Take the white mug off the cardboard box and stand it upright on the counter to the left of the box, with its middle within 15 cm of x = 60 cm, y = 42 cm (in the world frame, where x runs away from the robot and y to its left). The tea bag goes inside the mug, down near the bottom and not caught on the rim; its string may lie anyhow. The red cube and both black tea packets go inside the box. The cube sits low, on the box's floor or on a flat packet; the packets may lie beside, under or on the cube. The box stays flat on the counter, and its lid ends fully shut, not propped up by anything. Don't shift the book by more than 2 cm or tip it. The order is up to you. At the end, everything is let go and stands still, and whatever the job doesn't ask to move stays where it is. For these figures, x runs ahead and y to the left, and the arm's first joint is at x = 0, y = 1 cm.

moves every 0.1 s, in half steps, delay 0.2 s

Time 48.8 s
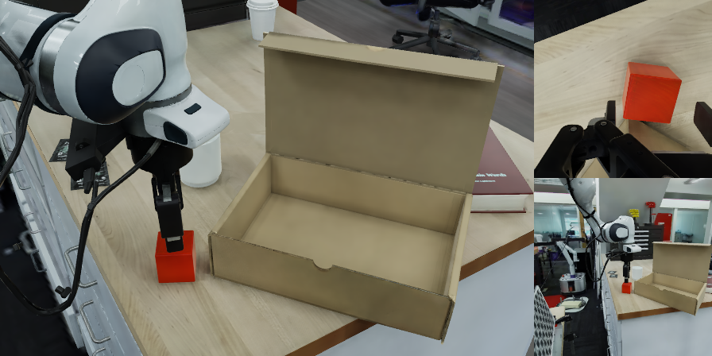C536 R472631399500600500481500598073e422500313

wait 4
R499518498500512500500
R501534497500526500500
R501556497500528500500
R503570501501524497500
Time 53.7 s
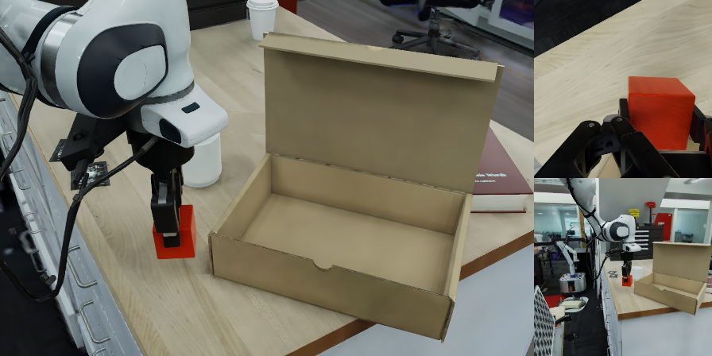C536 R473626399500600499488501599052e421499310

R567418486505452496490
R583448489503450497490
R594472496503452497490
R577490500501462497490
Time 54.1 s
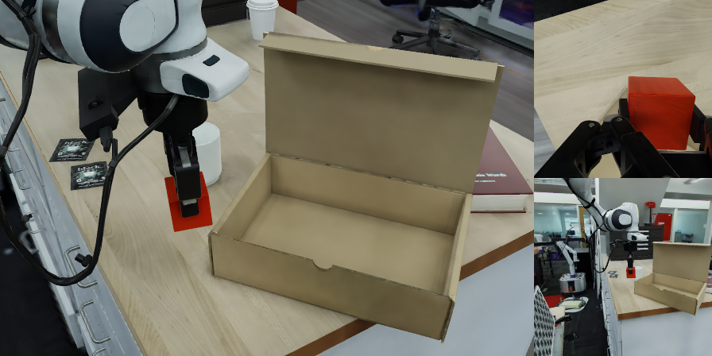C536 R481614398502600502468499595052e420498306

R579502507501464497490
R581510513502462499490
R576512515502466499490
R584516514502466499490
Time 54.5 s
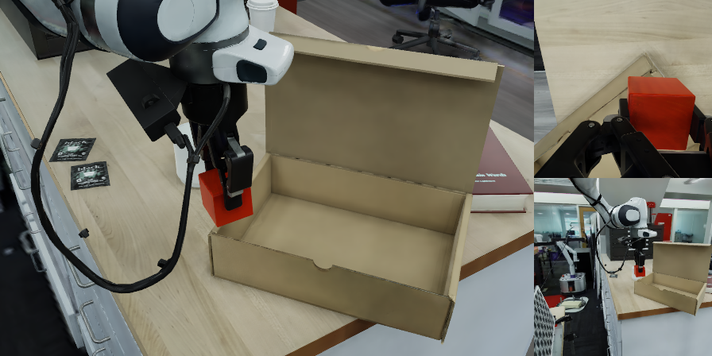C536 R493613397504600503450500587052e423499308

R588518513504464501490
R579518514504466501490
R583524510507466502490
R584530510507464502490
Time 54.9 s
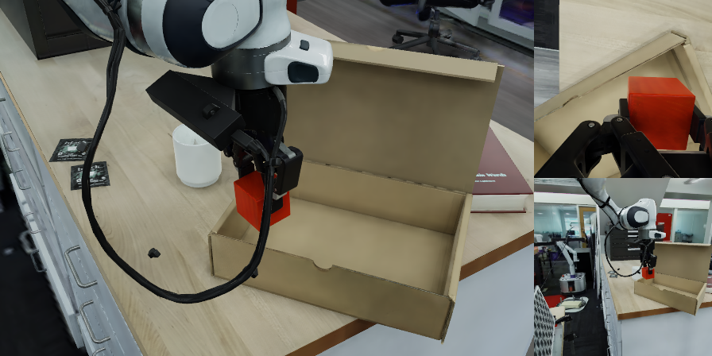C536 R505615396505600502435502576052e429502312

R578528510507468502490
R581536507509466501490
R582544504511466500490
R578544504510468498490
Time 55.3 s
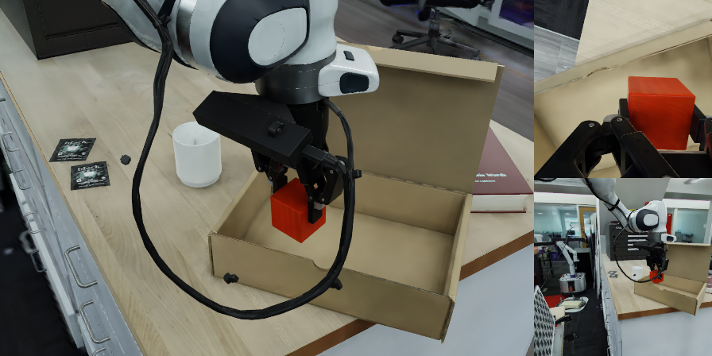C536 R518619394504600503421502562052e435506316

R580552503510468498490
R576552504512468498490
R569550509512470498490
R555540512512478498490
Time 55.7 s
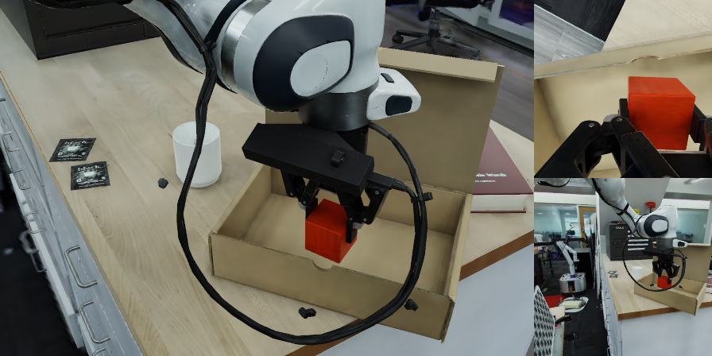C536 R527625391504600503413502549052e441509318

R542538515512486498490
R528536519513490500490
R521534522513494500490
R518530521511496500490
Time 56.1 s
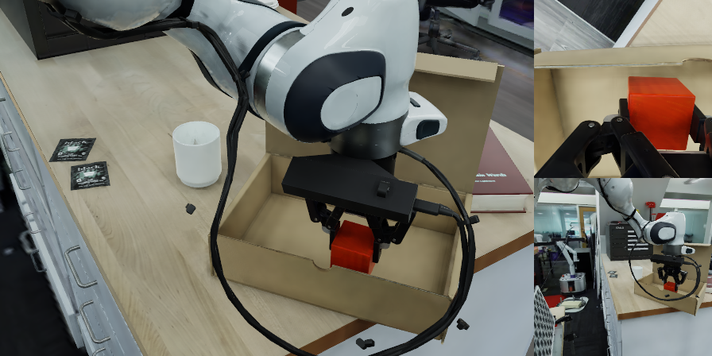C536 R533632389504600504408502540052e446513320

R518524519510496498490
R516522520510498498490
R513520519512500498490
R511520517512502498490
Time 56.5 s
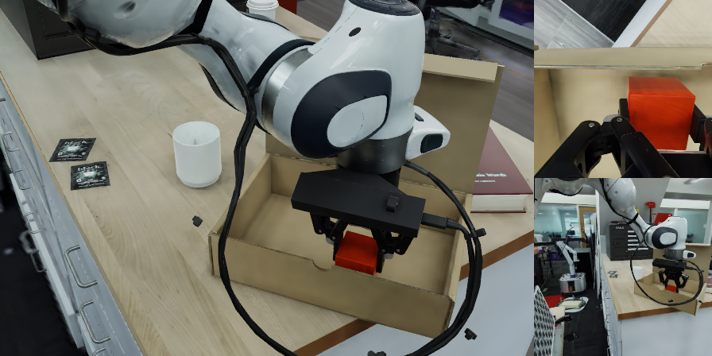C536 R534636389503600504407501537052e448515322

R511520517512502498490
R508516516511502500490
R506512517511502500490
R508506516511502500490
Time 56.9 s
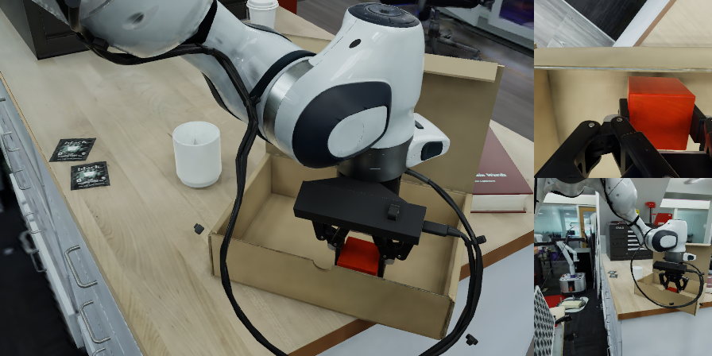C536 R535638389503600504407502537052e449516322

R508502516510502498490
R508500516512502498490
R508500516512502498490
R507502512508502499490
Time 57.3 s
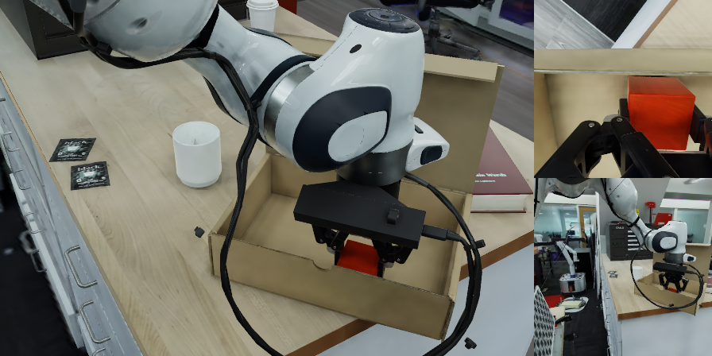C536 R535639390503600505407501537052e450517322

R502504506
hold
hold
hold
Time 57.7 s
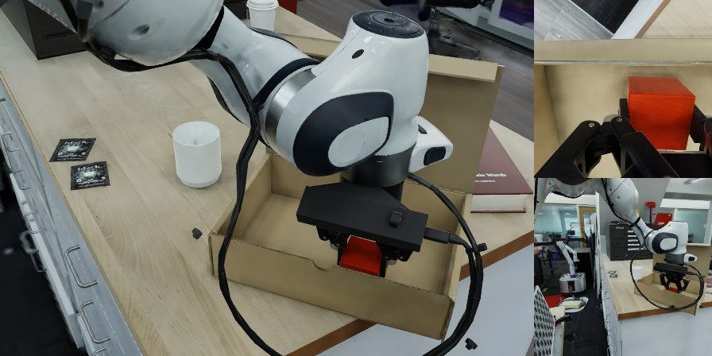C536 R536639391504600509408500538052e450517322

hold
hold
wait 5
R499498498500500500516
R499498498500500500516
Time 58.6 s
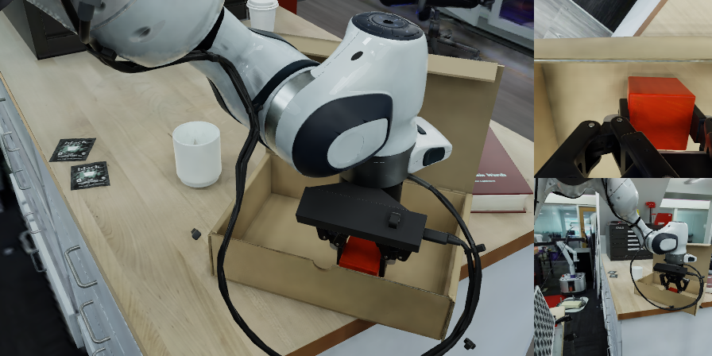C536 R536639392504600509408500538052e451517322

R499498498500500500516
R499498498500500500511
hold
hold
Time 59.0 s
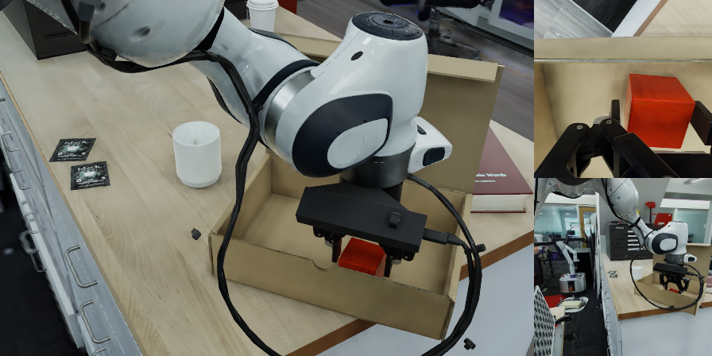C536 R536639392504600509408500538068e451517322

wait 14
R496474501
R492448503
R467436508500494500500
R439434514497492503500
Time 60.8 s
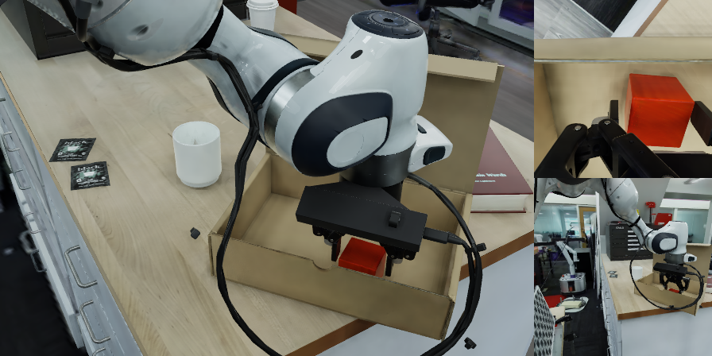C536 R536637392505599510408501538068e449516321

R426446514495490504500
R411460518494488502500
R406472515494488502500
R401478515492488501500
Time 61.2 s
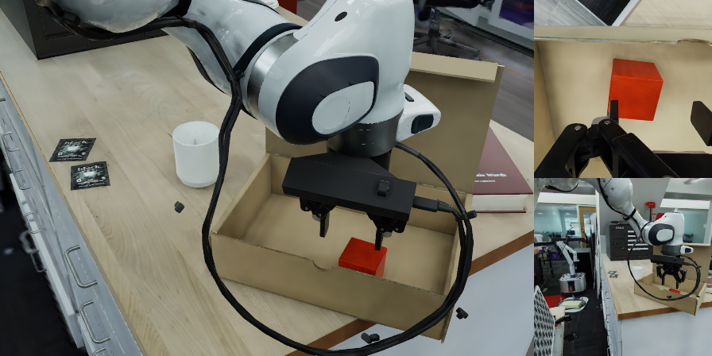C536 R529628395504599511406500534068e444511319

R422484507492492501500
R422484509491492499500
R421484510491492499500
R414484514491490499500
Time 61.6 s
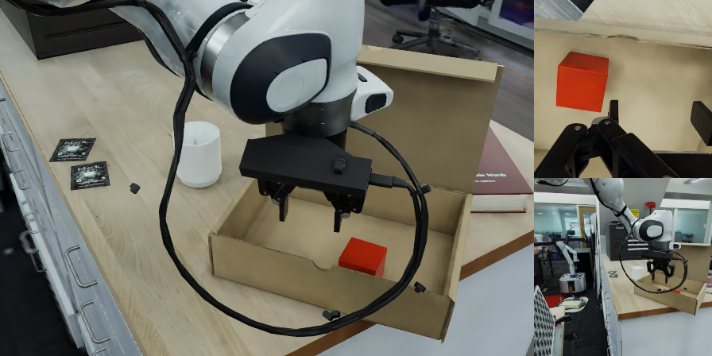C536 R516626399502599511404499527068e438507317

R429486511491494499500
R426488512492494496505
R424490515490494497505
R415490518490492497500
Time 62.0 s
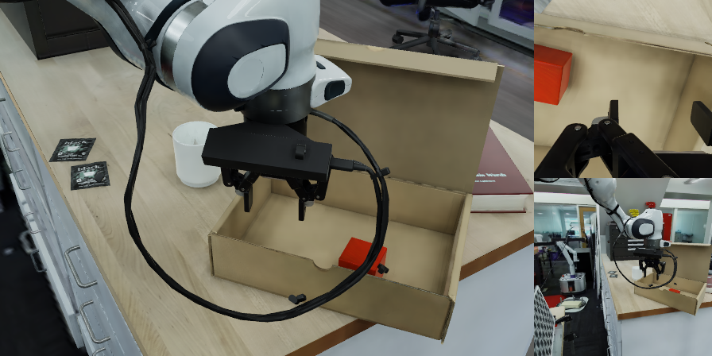C536 R504624402501599510402499521069e434505316

R431490516492494496500
R430492519492494496500
R432496523492492496500
R423498528492492496500
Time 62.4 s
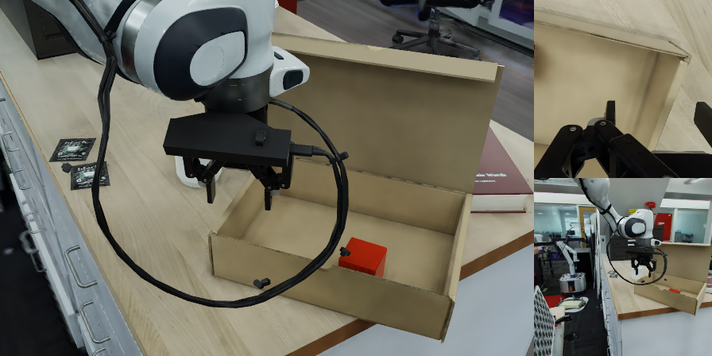C536 R492623406500600509401498516073e430503315

R439498524492494496500
R436500530492494495500
R438502533492492495500
R430506541492490495500
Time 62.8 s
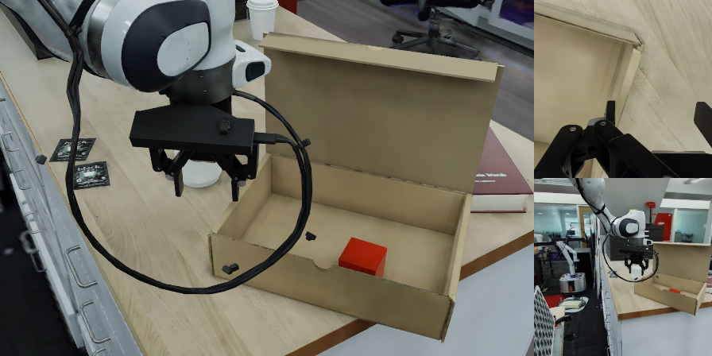C536 R481624411499600508401498510073e427502316

R444506533494494496500
R444510540494494496500
R446514545492492496500
R442518557492490496500
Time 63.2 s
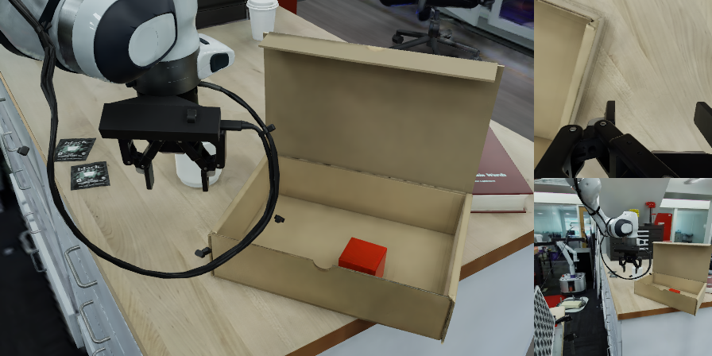C536 R470624416499600507400499504073e425503317

R453518553492492496500
R455520563492492496506
R455522570492492496506
R450524578492492496500
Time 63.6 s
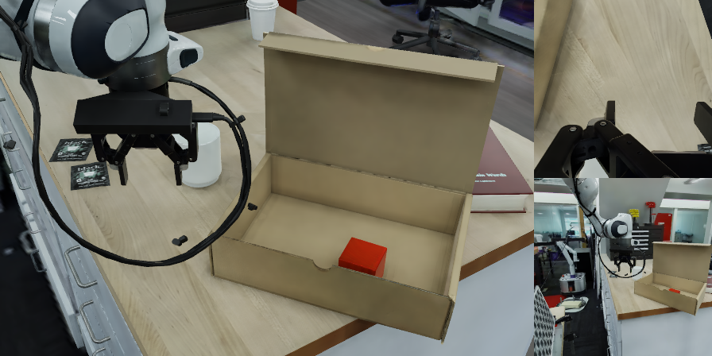C536 R460626421499600506400499497074e424504320

R461522568492494496500
R459524568492494496500
R458526571492492495500
R450526578492492495500
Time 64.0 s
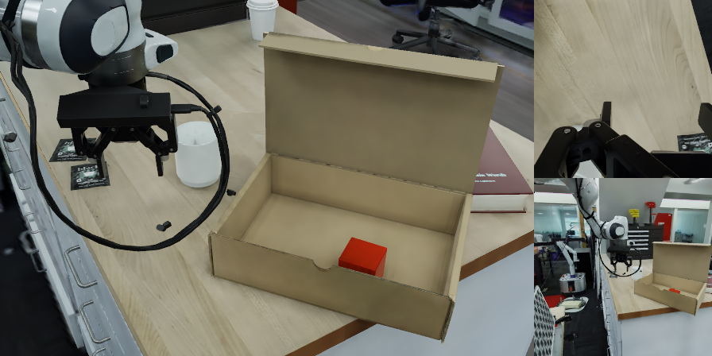C536 R451628429498600506400499491079e424506325

R459524568492494496500
R458526571492494496500
R456528571492492496500
R452530577492492495500
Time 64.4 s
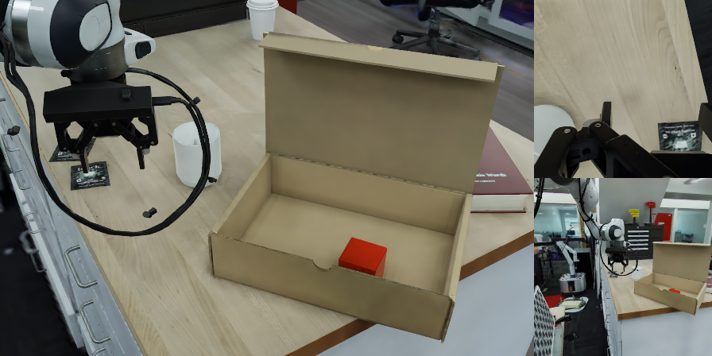C536 R443631437498600505401499484079e423510330

R459526568492494495500
R458530571492494496500
R461534569492494496500
R463534569494494496500
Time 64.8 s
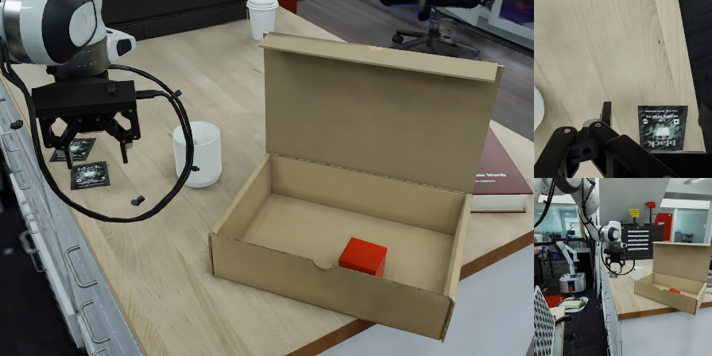C536 R434634444498600503402499478079e423514336

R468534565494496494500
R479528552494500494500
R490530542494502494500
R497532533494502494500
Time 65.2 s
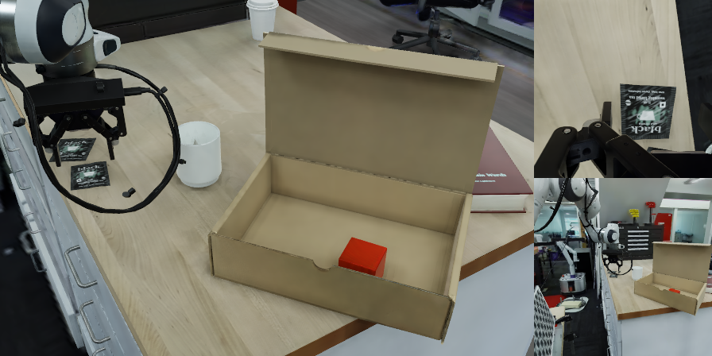C536 R427637451498600502404498473079e422519342

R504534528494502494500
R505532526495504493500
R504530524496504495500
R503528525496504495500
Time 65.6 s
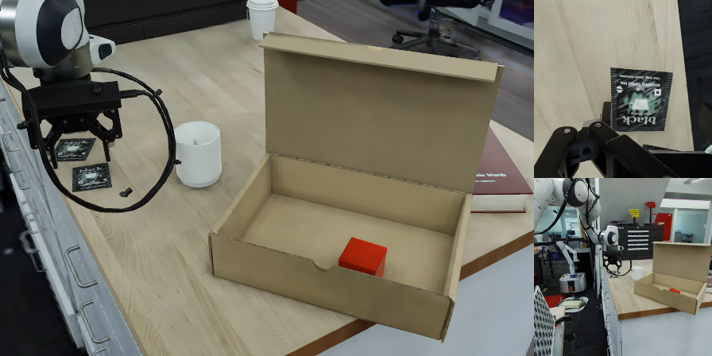C536 R425641453498600501404498471079e422522345

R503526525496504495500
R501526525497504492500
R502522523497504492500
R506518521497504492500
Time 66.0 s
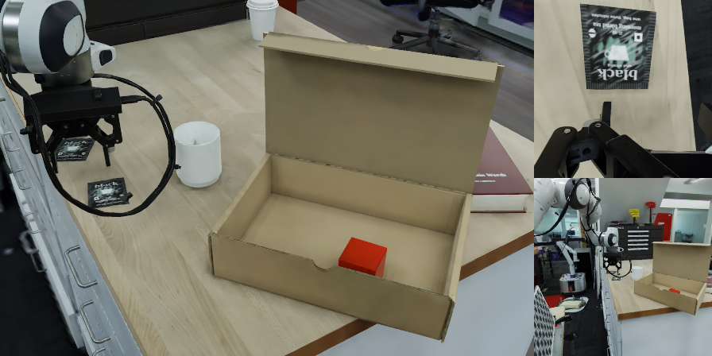C536 R425643454497600501404498471079e422524346

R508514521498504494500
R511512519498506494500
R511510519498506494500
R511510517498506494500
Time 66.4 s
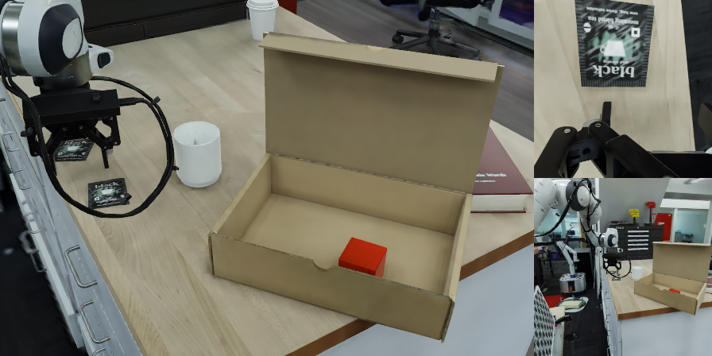C536 R424644454497600500404498470079e422525347

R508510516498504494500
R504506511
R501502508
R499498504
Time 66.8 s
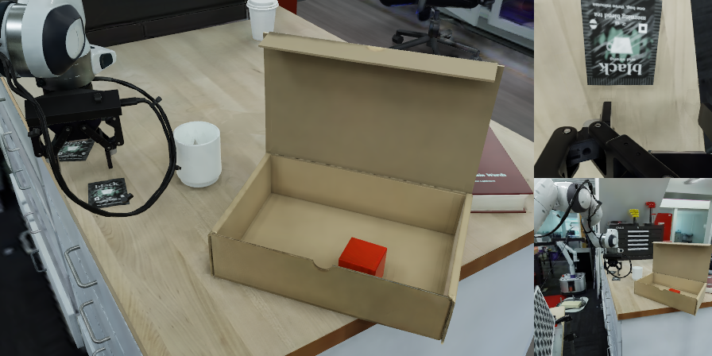C536 R425646456500600500404500472079e422527348

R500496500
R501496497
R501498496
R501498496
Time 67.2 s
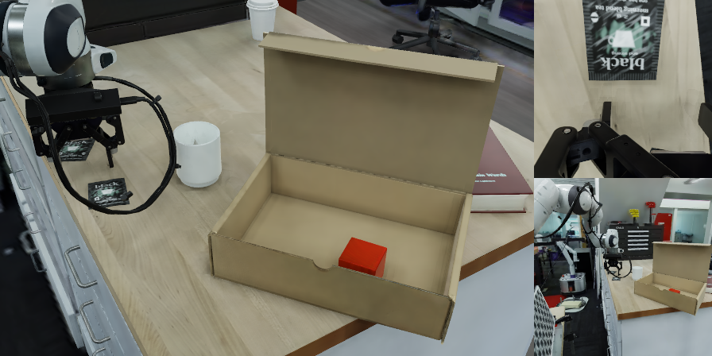C536 R425646457500600500404500473079e422528349

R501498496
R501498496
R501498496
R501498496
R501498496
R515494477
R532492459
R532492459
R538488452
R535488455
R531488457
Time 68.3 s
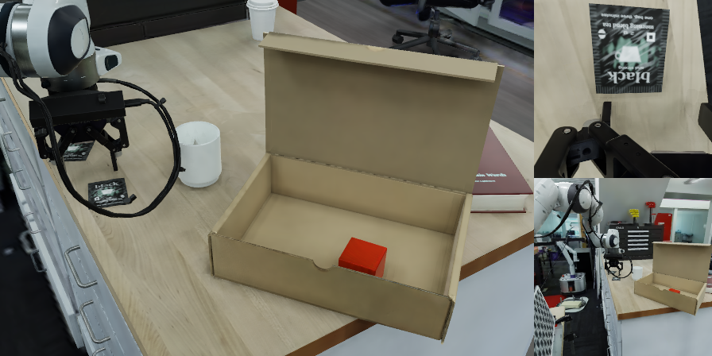C536 R429646453501600498403500474079e423526347

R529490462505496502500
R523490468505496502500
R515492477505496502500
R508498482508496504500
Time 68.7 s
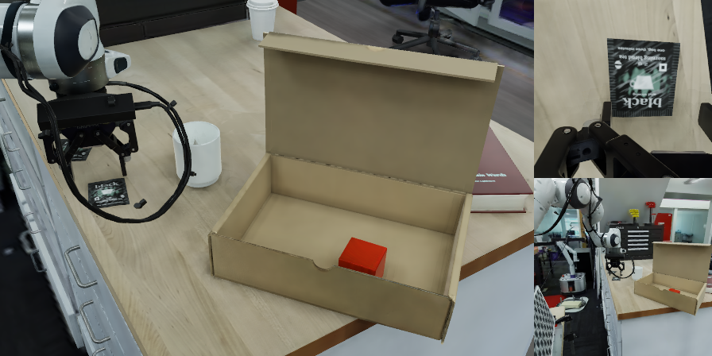C536 R434645448501600497403500474079e425523345

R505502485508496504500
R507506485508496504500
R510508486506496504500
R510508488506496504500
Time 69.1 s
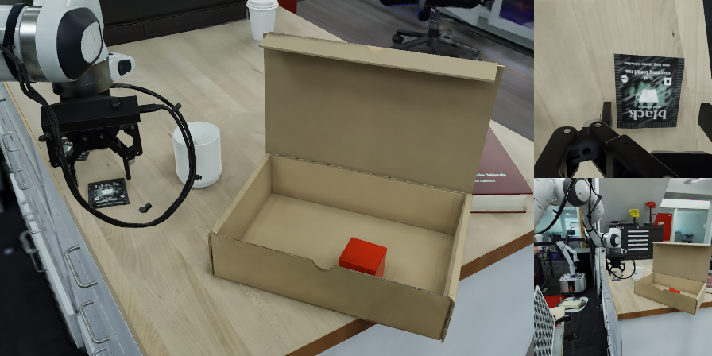C536 R435645445501600497403500474079e425521343

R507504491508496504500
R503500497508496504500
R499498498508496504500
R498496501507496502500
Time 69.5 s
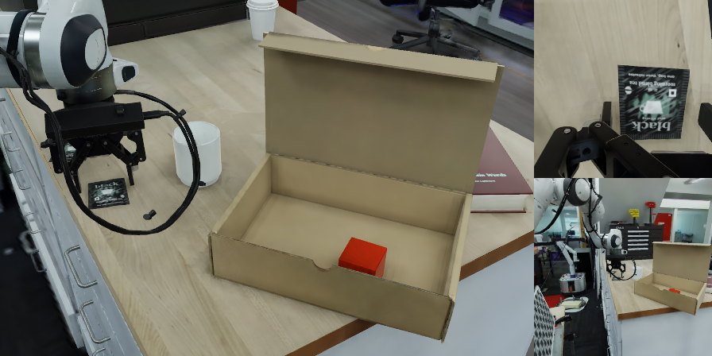C536 R437646444501600496403500474079e426521343

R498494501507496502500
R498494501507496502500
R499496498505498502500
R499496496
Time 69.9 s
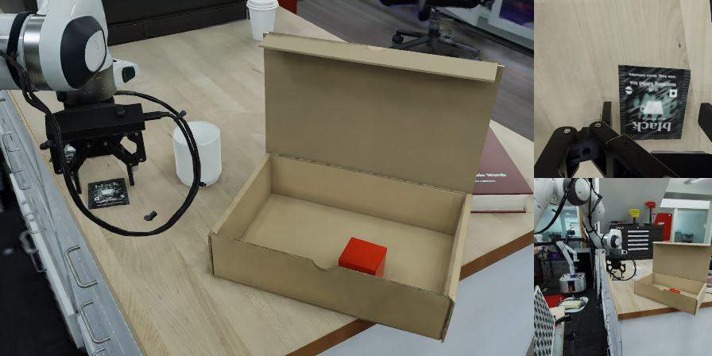C536 R437646444501600498404501473079e426521342

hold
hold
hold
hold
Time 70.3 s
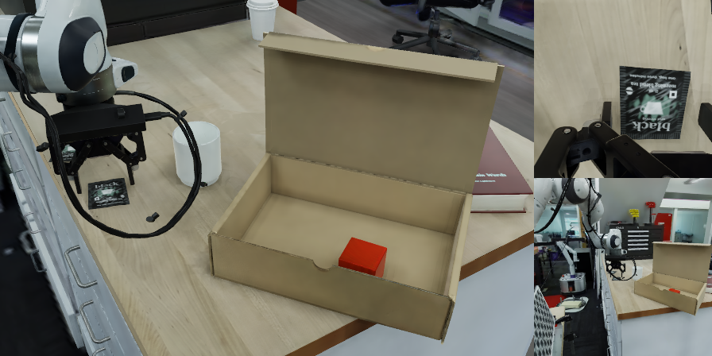C536 R437646444501600499404501472079e426520342

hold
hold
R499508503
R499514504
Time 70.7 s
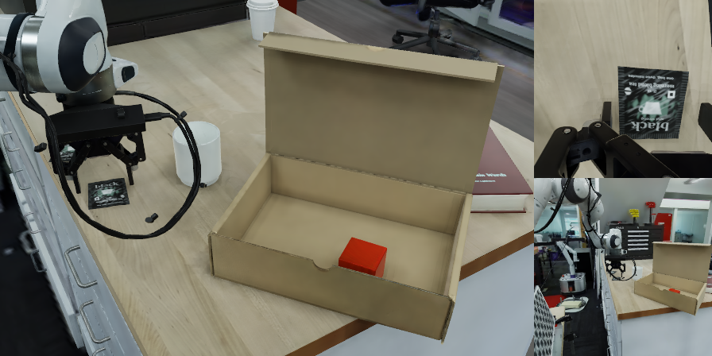C536 R436646444500600499404500473079e426520341

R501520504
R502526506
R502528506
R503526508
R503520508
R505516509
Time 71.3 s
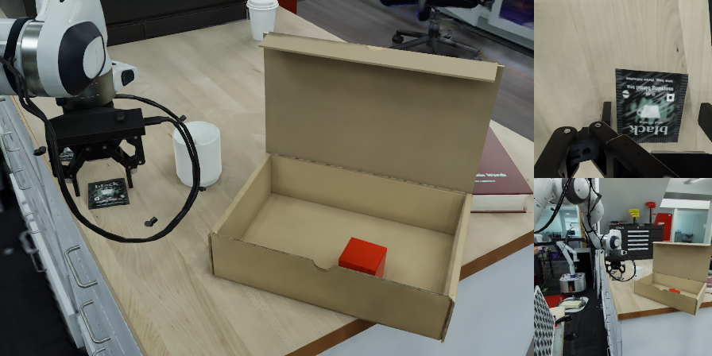C536 R436647443500600499404500473079e426520342

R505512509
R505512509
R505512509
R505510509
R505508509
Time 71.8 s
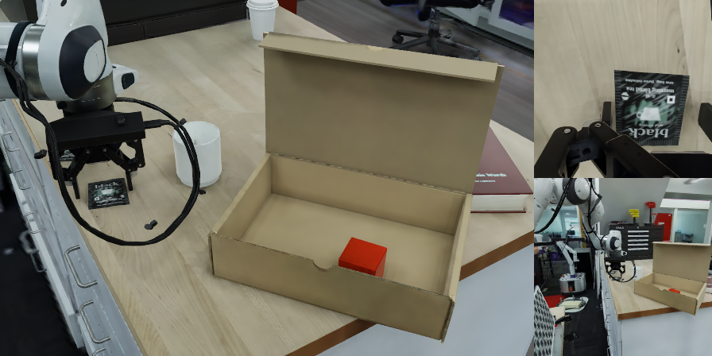C536 R436648443500600499404500473079e426521342

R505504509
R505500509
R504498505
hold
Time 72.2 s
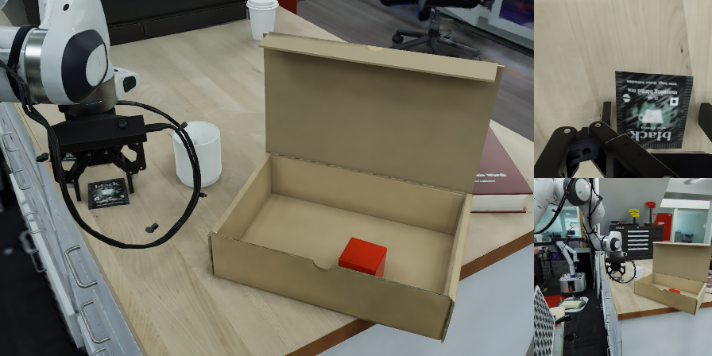C536 R436650444499600500404499473079e426521343

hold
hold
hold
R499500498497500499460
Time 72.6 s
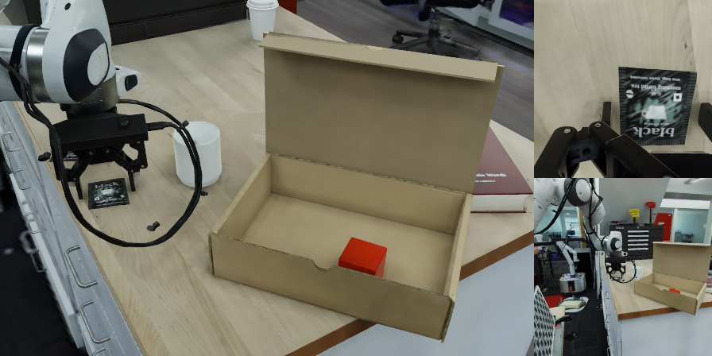C536 R437649445500600500404500473079e426522343

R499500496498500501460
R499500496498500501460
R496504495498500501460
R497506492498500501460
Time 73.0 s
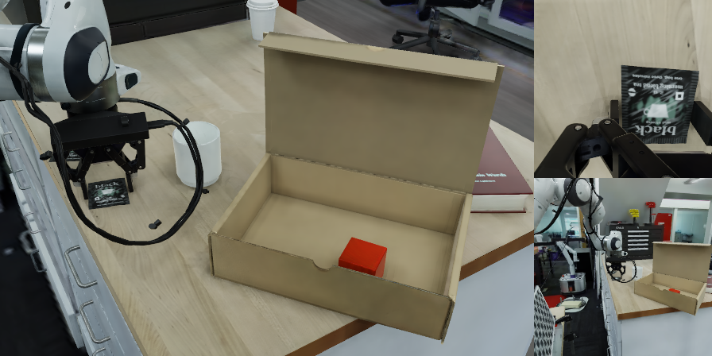C536 R437649445500600500404500472063e426522343

R497506492498500501460
R497506492498500501460
R497506492
R497506492
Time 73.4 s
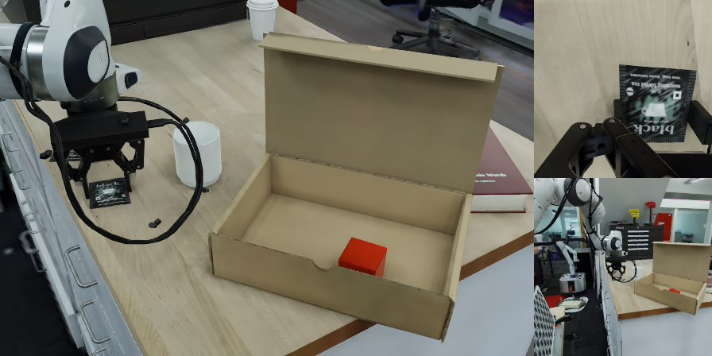C536 R437649445500600500404500472062e426521343

R497506492
R497506492
R497476492
R497446492
R497446492
R496450495
R495462493
R495476491
R495482491
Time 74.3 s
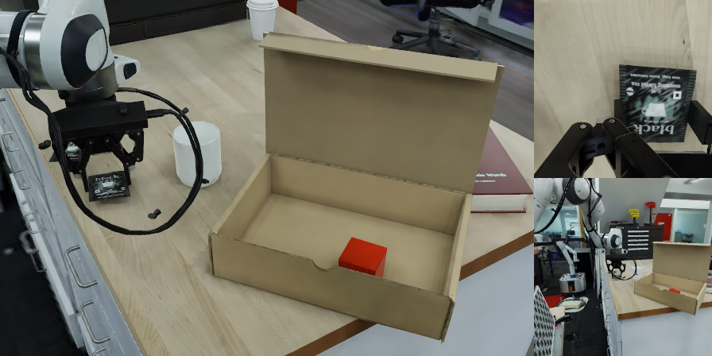C536 R437644445501600500404501472062e426520342

R495484491
R495484493
R495486493
R495490493
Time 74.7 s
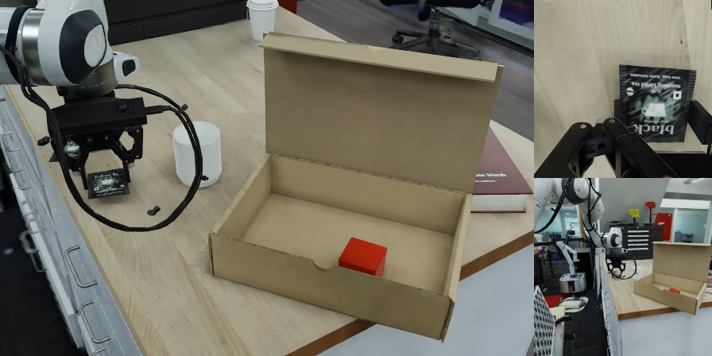C536 R437643445501600499404501472062e426520341

R497496492
R498502494
R499504496
R499504498
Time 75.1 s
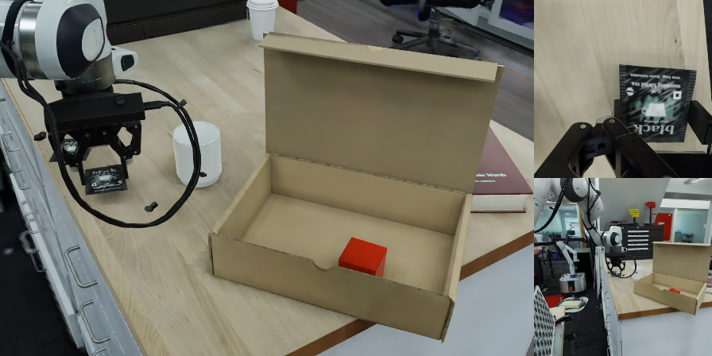C536 R437641444500600499404500473062e425519340

hold
hold
R499500504
R499500504
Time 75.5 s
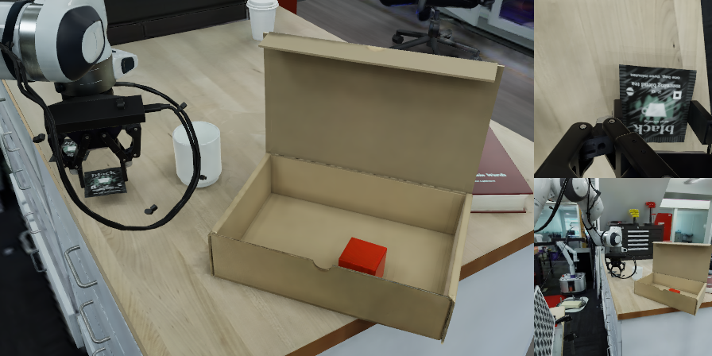C536 R437642444500600499404500472062e426518340

R501500504
R501500504
R501500504
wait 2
R521490488502502499490
R541480472
R560470455502508499490
R572464440502512499490
R572462435504514499490
R570462434504516499490
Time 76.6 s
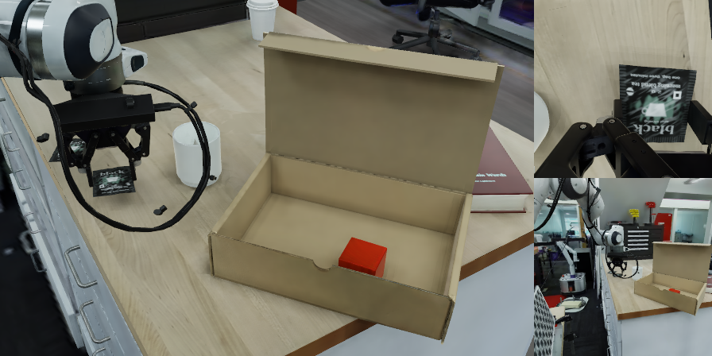C536 R444639440500600500403500476062e427516337

R567462433504518499490
R565462434504520499490
R568462435506520498490
R568464435506520498490
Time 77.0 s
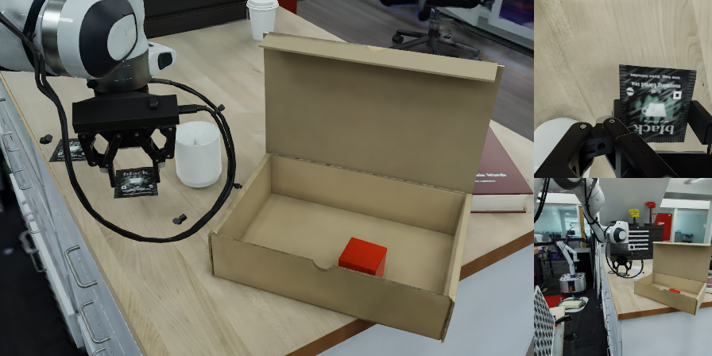C536 R455633431500600501401500484062e428510329

R568464435506520498490
R568466437506520498490
R570466440506522498490
R571466442506522500490
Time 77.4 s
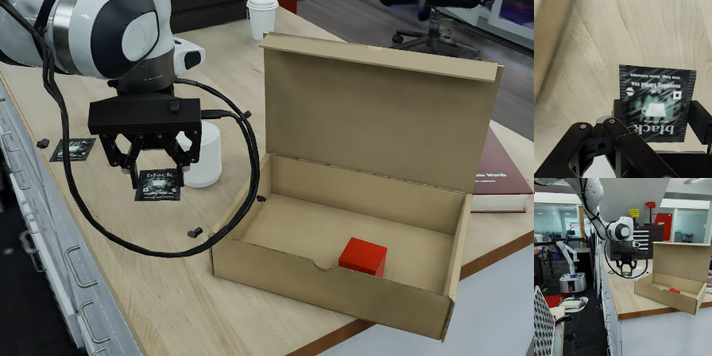C536 R466628422500600504400501495062e428506322

R574470447506522500490
R578472452506520500490
R582476455506520498490
R584482461506522498490
